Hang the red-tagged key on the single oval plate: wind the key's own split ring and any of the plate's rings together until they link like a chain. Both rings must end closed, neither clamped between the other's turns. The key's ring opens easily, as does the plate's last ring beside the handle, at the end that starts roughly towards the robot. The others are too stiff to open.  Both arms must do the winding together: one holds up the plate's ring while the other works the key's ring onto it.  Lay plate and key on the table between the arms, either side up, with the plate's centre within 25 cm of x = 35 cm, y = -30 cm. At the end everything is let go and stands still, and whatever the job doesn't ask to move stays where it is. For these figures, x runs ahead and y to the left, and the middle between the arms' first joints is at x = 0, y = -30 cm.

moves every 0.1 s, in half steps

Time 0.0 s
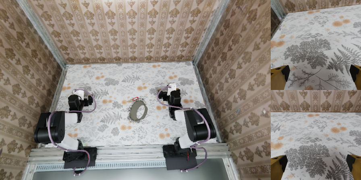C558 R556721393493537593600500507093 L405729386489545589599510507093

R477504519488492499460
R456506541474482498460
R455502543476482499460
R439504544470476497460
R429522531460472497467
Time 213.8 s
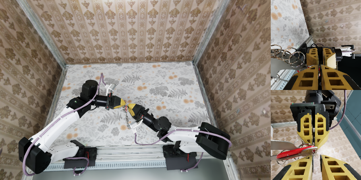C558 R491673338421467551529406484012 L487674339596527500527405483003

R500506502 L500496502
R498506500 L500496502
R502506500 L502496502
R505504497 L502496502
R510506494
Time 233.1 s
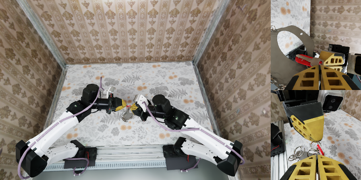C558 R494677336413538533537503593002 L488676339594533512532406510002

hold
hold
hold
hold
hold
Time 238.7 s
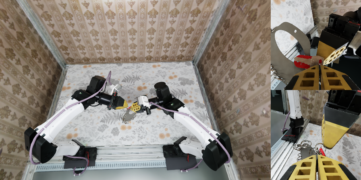C558 R494678334404525487481478596002 L490676337591539486538408490001

R505496487494492499499 L491502477489508502500
R505496489494494499499 L492504480489506502500
R504498493494496499499 L493504484491504502500
R503500497 L494506488491502502500
L495504493495502503500
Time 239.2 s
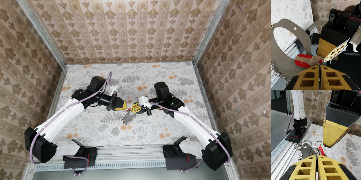C558 R494678332405525483477480595002 L490676334591538482537408491001

L497502497
L498502500
L498506500
L498506500
L498506500
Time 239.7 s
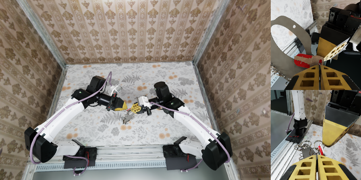C558 R494678332405525482477480595002 L489676334590538481537408491001

L498506500
L498504500
L498504500
L498504502
L498504502
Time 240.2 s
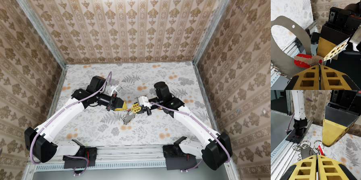C558 R494678332405525482477481595002 L489676334590538481537408491001

L498504502
L498504500
L498504500
hold
hold
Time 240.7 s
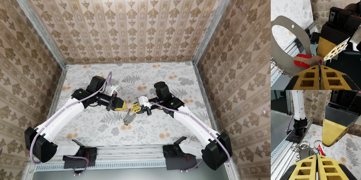C558 R494678332405525482477481595002 L489676334590538480537408491001

hold
hold
hold
hold
hold
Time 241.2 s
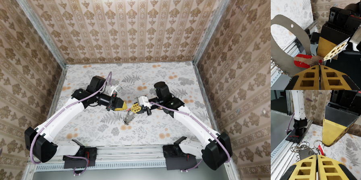C558 R494678332405525482477481595002 L489676334590538480537408491001

hold
hold
hold
hold
hold
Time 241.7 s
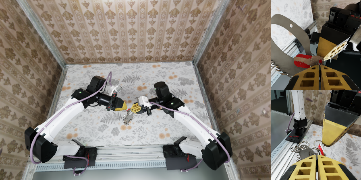C558 R494678332405525482477481595002 L489676334590538480537408491001

hold
hold
hold
hold
hold
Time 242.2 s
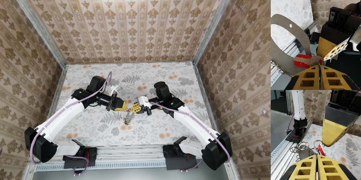C558 R494678332405525482477481595002 L489676334590538480537408491001

hold
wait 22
R498500500500498500499 L500500500
R497500497500496500499 L500498498502502498500
R495500497500492500499 L500498498502504498500
R495500495500490500499 L500498498502506498500
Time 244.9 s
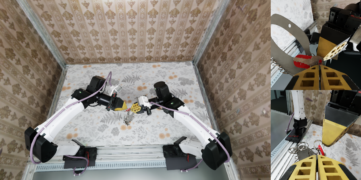C558 R494678332405525482477480595002 L489676334590538481537408491001

R494500492498486498499 L503498497502508498500
R494500488498484498499 L504496493502510498500
R495496487498482500499 L506492491502510498500
R497492485500480502499 L507490489505512497500
R497490485500482502499 L507488487505512497500
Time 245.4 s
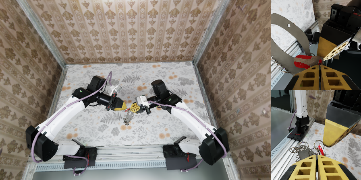C558 R493679333407529477471481594002 L488677334589540480538408489001

R499490485498482502499 L508488490503512497500
R499490485497486503499 L508488490503510497500
R501490486497488505499 L508488490501508496500
R499490485497490505499 L508488490501508494500
R499490485495490505499 L506488491501506496500
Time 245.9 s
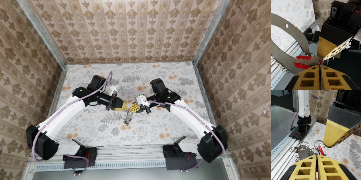C558 R493679333408529475468480593002 L488677334589540479538409488001

R499490487495492505499 L506488493501506496500
R500492490495494503499 L505492495
R500496492 L505496497
R499498496 L504498499
hold
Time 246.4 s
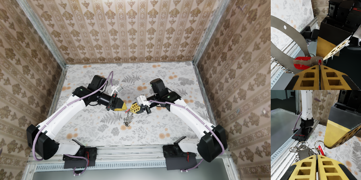C558 R493678331408527471465482592002 L489676333589539476537408487001

hold
L501498504
L501500504
L501500504
L501500504
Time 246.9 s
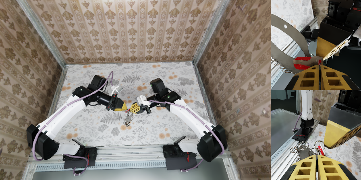C558 R493678331408527471465482592002 L489676333589539476537408487001

L501500504
L501498504
hold
hold
hold
